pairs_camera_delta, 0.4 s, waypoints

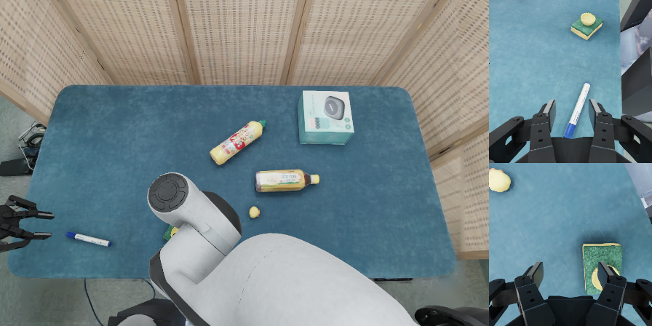R -130 161 745, -1 35 94, -52 80 -30, 66. L -517 162 687, 63 25 73, 18 88 -45, 40. Camera 853, 1 -36 -93

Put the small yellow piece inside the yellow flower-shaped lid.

R: position x=+166 y=-36 z=+22 rotation rx=-0.7 ry=+1.8 rz=+5.8 grip=+1 | L: position x=+0 y=+0 z=+0 grip=-1
